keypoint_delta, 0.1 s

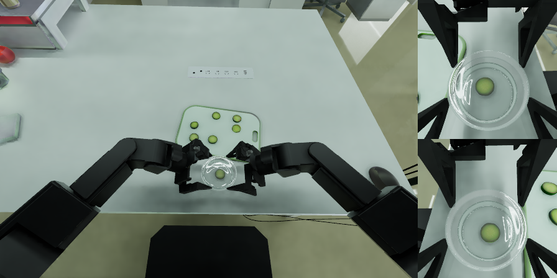R 74 528 188, -79 62 2, 3 0 100, 98. L 7 526 190, 79 62 -1, -2 1 -100, 98. Base. Camera 577, 2 87 49, 100 -2 0

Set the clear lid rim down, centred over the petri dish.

R498500501502500501498500492 L499501498501500506500501497 B500500500
